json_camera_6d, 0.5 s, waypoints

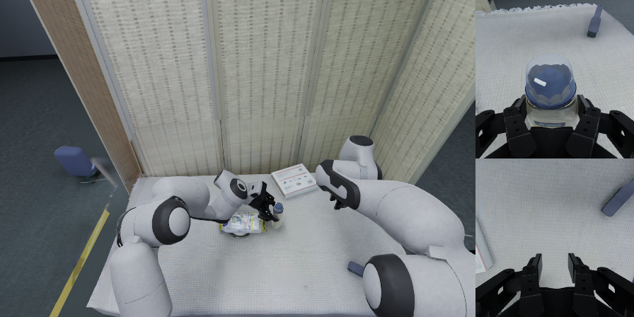R 392 174 992, 4 70 71, 13 70 -70, 34. L 178 250 1139, 79 53 29, -21 69 -69, 59. Camera 1106, -3 -70 -71
{"right": {"position": [0.392, 0.174, 0.992], "rotation": [0.990, -0.122, 0.068, 0.134, 0.700, -0.702], "gripper": 0.034}, "left": {"position": [0.178, 0.250, 1.139], "rotation": [0.571, -0.486, -0.662, -0.209, 0.693, -0.690], "gripper": 0.059}}

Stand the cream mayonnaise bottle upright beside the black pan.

{"right": {"position": [0.392, 0.174, 0.992], "rotation": [0.990, -0.122, 0.069, 0.135, 0.700, -0.701], "gripper": 0.034}, "left": {"position": [0.184, 0.261, 1.157], "rotation": [0.574, -0.477, -0.666, -0.211, 0.699, -0.683], "gripper": 0.019}}
